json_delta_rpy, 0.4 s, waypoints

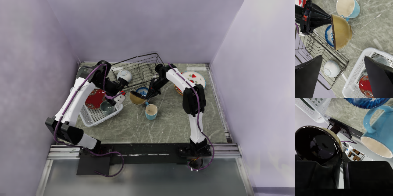R 300 -8 168, -30 69 -66, -31 -73 -61, 5. L 257 124 285, -1 -66 -75, -71 53 -46, 91. Camera -178 3 969, 51 -2 -86, -1 -100 1

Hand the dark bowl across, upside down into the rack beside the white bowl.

{"right": {"position": {"x": -23.3, "y": 8.9, "z": 31.5}, "rotation": {"roll": 5.8, "pitch": 6.3, "yaw": -2.1}, "grip": 0.00}, "left": {"position": {"x": -0.1, "y": 0.0, "z": -0.1}, "rotation": {"roll": 0.0, "pitch": 0.1, "yaw": 0.0}, "grip": 1.00}}
